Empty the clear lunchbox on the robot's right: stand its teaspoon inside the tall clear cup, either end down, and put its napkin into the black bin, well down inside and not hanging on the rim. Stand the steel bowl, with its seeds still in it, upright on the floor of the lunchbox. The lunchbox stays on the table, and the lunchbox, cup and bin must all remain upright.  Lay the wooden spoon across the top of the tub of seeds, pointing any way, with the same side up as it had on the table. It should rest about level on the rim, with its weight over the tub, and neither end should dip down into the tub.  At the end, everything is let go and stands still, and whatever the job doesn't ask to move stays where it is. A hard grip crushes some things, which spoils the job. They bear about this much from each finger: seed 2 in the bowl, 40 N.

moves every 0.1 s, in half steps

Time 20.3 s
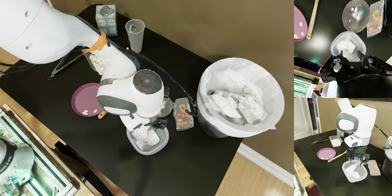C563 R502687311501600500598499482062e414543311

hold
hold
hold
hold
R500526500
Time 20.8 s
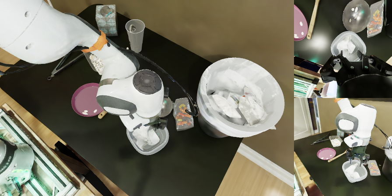C563 R501687311501600500598499483062e414544311

R498554499
R501588498
R505618491
R508622486
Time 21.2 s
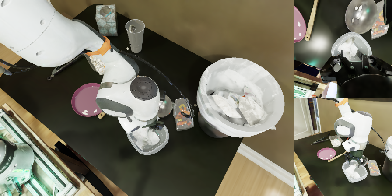C563 R499696312501600502598500483062e418547313

R514616488
R520598491
R524582495
R523558497
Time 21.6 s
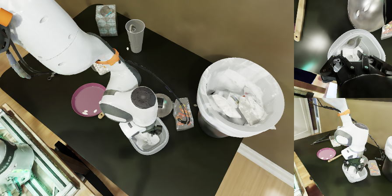C563 R498708311500600500599500483062e424555317

R523538497
R517524499500502500460
R512516500500502500460
R506514501500502500460
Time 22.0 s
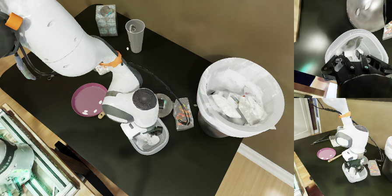C563 R499711311500600500598500483046e426557317

R503514499500502500460
R500514500500502500460
R498514499500502500468
R499512497499500502477
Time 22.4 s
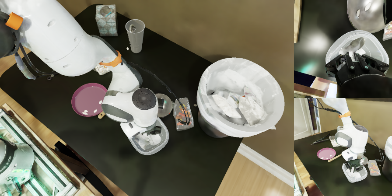C563 R499711312500600500598500482019e426557317

R499512495499500502481
R500512496499500502481
R500512496499500502482
R501512494
R501512494
R500510496
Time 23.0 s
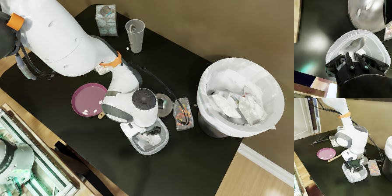C563 R499711312500600500598500482019e426557318

R502508497
R504504500
R506502501
R505500503
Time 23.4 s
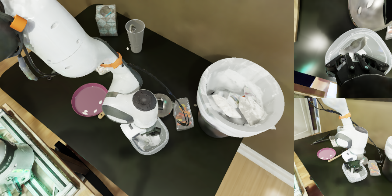C563 R499712311499600500598500482019e427558318

R503500502
hold
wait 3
R499474502
R499448502
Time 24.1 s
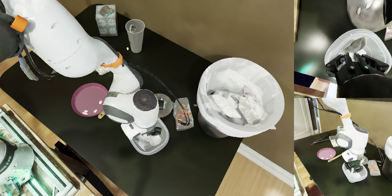C563 R499712311500600500598500482019e426557317

R499398502
R493354500
R491314504
R483296506
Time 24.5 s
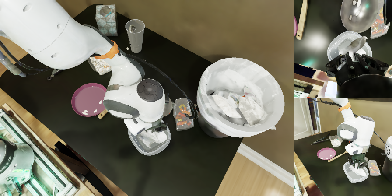C563 R505695311501600499599498485019e420550315

R485306510498482503490
R489324510495458504490
R500346512491440504490
R514358511489430503490
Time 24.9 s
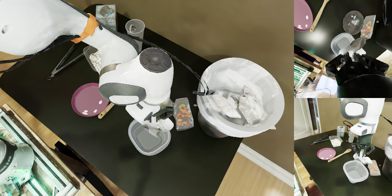C563 R508669313502600497600498507019e409538305

R531364511487422502490
R542366508486420501490
R550374509485418498490
R559382510483418497490
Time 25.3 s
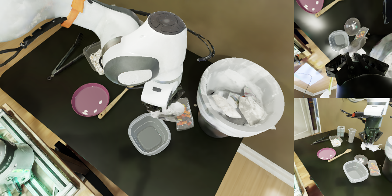C563 R516650316506600493589498546019e405534300

R571398510484418495490
R580414510484418492490
R595434512484418492490
R606452514484418492490
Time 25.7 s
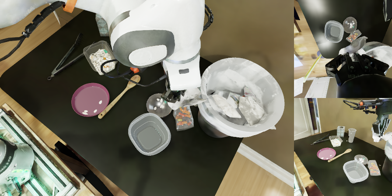C563 R528635319515599493561496579019e407535300

R621474519484418492490
R633492526486418492490
R644504532487418490490
R651510536491418488490
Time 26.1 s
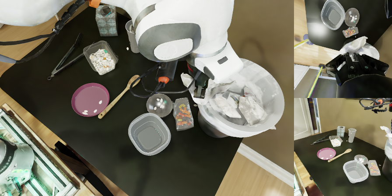C563 R546632322522597497522498597019e416541303

R656512539492418486490
R658512540495418485490
R645524538498418485490
R632536537500418484490
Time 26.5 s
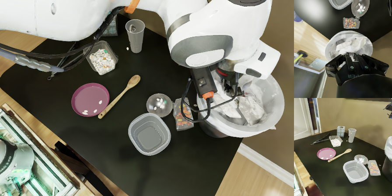C563 R565634326528596507480499598019e430552303

R609574532500444488490
R595606529500468493490
R570630528499486495490
R551644528498492496490
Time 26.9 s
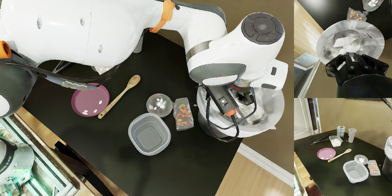C563 R576649327528595513463498593019e441565302

R534630525498496496490
R523608521
R518580517
R514562515
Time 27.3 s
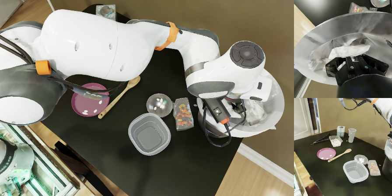C563 R578667328528595512462499592019e446575303

R512536514
R510516515
R508504514
R507498516
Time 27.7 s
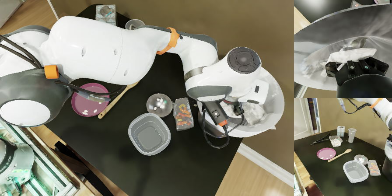C563 R579670328528595512462499592019e447577303

R505498515
R503500514
R503502511
R502502508
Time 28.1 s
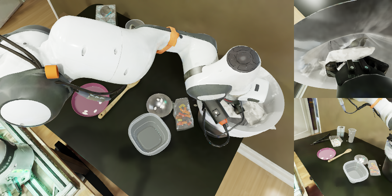C563 R580670330529595513461499592019e447578303

R502502504
hold
hold
hold
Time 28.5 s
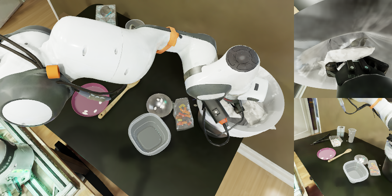C563 R580670330529595513461499592019e447578304

hold
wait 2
R499500497498500499540
R499500497498500499540
R499500497498500499540
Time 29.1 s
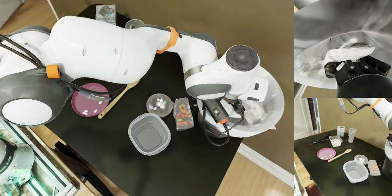C563 R580670330530595513461500592032e447578304

R497502498500500500540
R497502498500500500532
R497502498500500500524
R497502498500500500515
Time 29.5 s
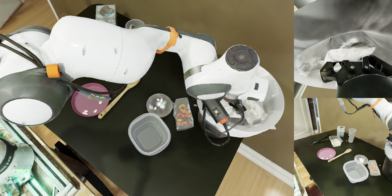C563 R580670330530595513461500592065e447578304

R497500498500500500507
R496500500
R496500500
R496498500
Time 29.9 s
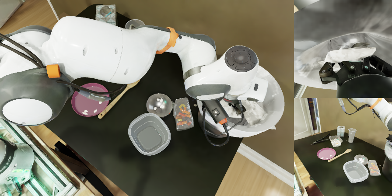C563 R580670330530595513461500592069e447578304

R497496501
R497496501
R497496501
R497496501
R495472501
R493448500
R489404503
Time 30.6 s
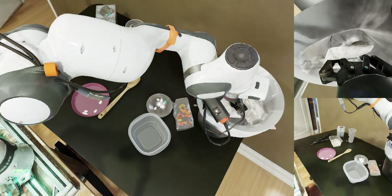C563 R581667331532594513461500592069e446576304

R482370503
R460346509499502506500
R439336512498502508500
R394376530495514513500
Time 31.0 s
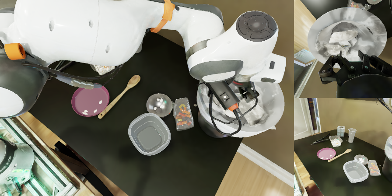C563 R579647333533593514460500591069e442567304

R357420545493526519500
R327470560492532521500
R312500565491534523500
R311530559493536524500
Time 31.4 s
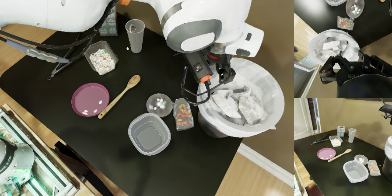C563 R557637344525596509471499596069e427552308

R315546553494538522500
R338578538494540522460
R360604531493540519460
R397632520494538518461
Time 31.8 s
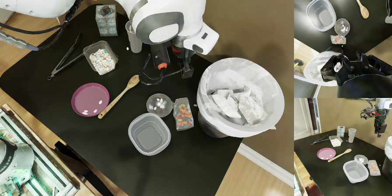C563 R532649353514599504488498599052e418546311

R427652513495538513470
R450664510495536513479
R464674518497536512488
R474668524500534512500
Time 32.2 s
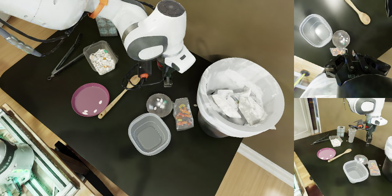C563 R520673353505600499503501600026e419550316

R479660527501532510500
R489628526502526508500
R497600524503522507500
R508558521504516505500
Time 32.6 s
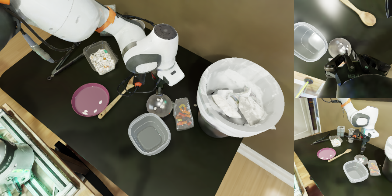C563 R515692354501600498513502599026e424558322

R518528520503512502500
R523510521504510500500
R523504521504510500500
R520504521504508500500
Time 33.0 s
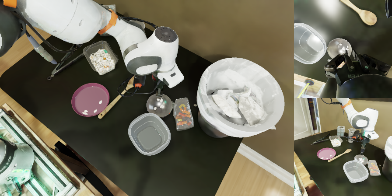C563 R515693355500600499515501599026e425559322

R518506520504508500500
R514508515502506501500
R511508509
R505508503
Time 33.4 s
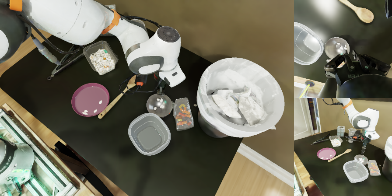C563 R517694357501600500518499598026e426561322

hold
hold
R497496498
R497494498
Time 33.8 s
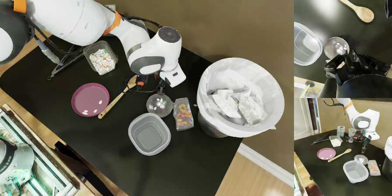C563 R518695357500600500518500598026e427562322

R497494498
R498496496
R498496496
R498496496
R498496496
R498496496
R498496496
R498496496
R498496496
R498496496
R498498496
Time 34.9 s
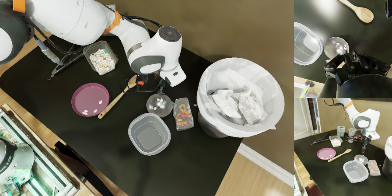C563 R518694357500600500518500598026e427562322

R498498496
R498500496
R497500498
hold
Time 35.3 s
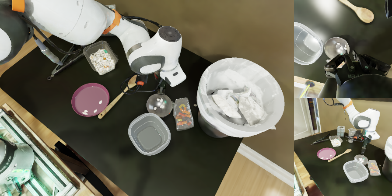C563 R517694357500600500518500598026e427561322

hold
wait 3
R500518500
R501536498
R503548499
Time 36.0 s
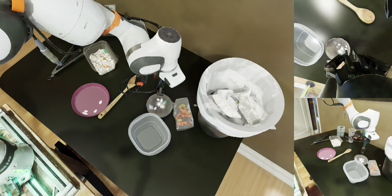C563 R516695356499600499518501598026e427562322

R507558504501498498500
R512560507
R514560511
R516546512
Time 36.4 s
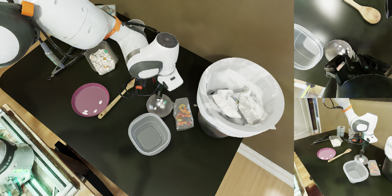C563 R515701355499600497518503598026e428564323

R520534514505498496500
R521524515507498497500
R521518515507500497500
R521518515507500497500
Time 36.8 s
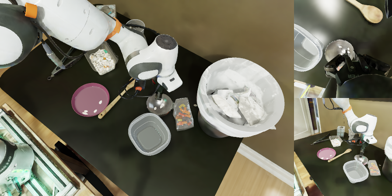C563 R515702355499600497518503598026e428565324

R520518514507500497500
R516518512
R511514509
R508508507
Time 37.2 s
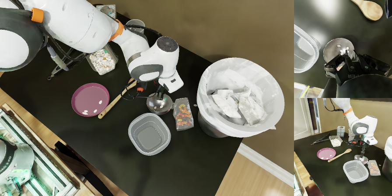C563 R517704356500600499518501598026e430567324

R502502504
hold
R497496501
R498496499
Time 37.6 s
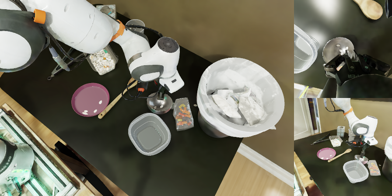C563 R518705357500600500518500598026e430568324

R497496498
R497496498
R497498498
R497498498
R497498498
R497498498
R497498498
R497498498
R497498498
R497498498
R497498498
R497498498
R497494498
R496492495
R496488495
R498486496
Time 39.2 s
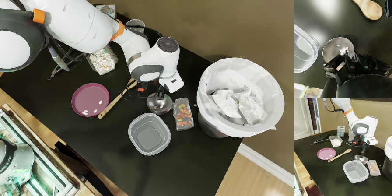C563 R518704357500600500518500598026e430567324

R499486495
R497486493
R498486492
R498486492
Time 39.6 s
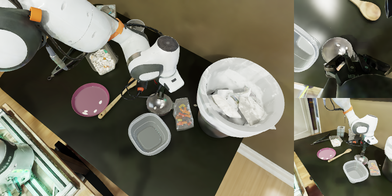C563 R518703357500600501518499598026e430566323

R498488492
R498492492
R498494492
R498496492
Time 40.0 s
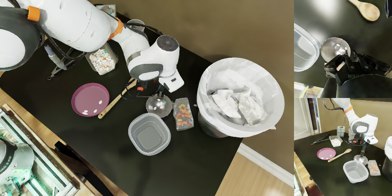C563 R517702357500600501518499598026e429565323

R500496493
R500496493
R500496496
R499498497
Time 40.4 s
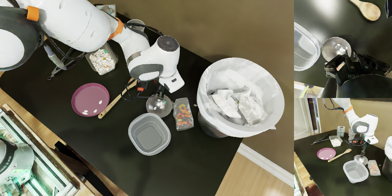C563 R518702356501600501518499598026e429565323

hold
hold
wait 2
R501506503
R500512504
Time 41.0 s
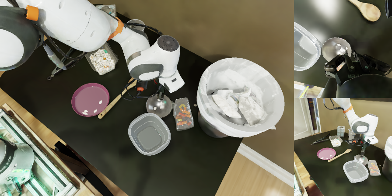C563 R517702356500600501518499598026e429565323

R501518505
R500522507
R501522505
R504522505
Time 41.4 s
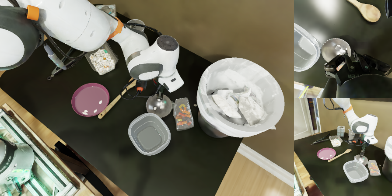C563 R516702356500600500517500599026e429565323

R505518503498500499474
R507516504498500499474
R507516504498500499477
R507516504498500499486
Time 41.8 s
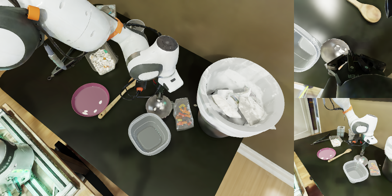C563 R516703356499600500517500599005e429565323

R509514505498500499495
R507514504
R508512502
R508512502
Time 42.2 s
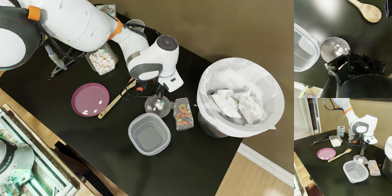C563 R516703356499600500516500599004e429566323

R508512502
R508512502
R508512502
R506512501
R510498511
R513486522
R513460522
R511436521
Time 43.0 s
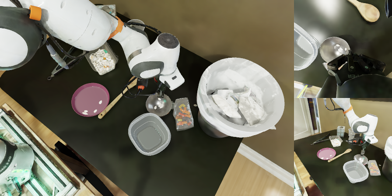C563 R517703358500600500515500599004e429567324

R505394508
R497358493
R478344452
R459344413503506502496
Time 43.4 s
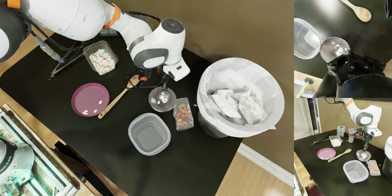C563 R521687358501600498515501599004e425559321

R436386366503506502496
R418428337502504504496
R410464335
R415484347
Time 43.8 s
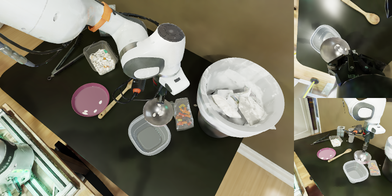C563 R514677335499600497518503598004e419547311

R429490381505498499496
R443488412507496497496
R459484452508496495496
R473480479508496495496
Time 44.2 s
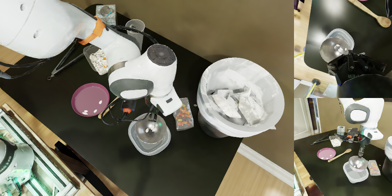C563 R508678322498600497518503598004e416542305

R482480494506498494496
R488480500505498496496
R493482500505498496496
R493482500505498496496
